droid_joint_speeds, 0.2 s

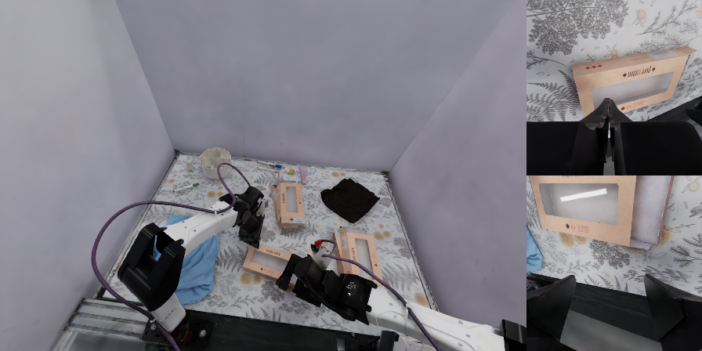R joints 63 73 44 -28 12 74, 143 -27 86, 42 37 -83, -14 -88 -46, 83. L joints -29 99 70 -45 15 -21, 270 94 75, 12 -36 -93, -19 -92 33, 0. Camera -42 64 805, 66 4 -75, 10 -99 3

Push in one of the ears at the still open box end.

[0.00, 0.09, -0.16, 0.16, 0.01, 0.01, 0.09, -0.07, -0.03, -0.20, 0.15, -0.14, -0.10, 1.00]
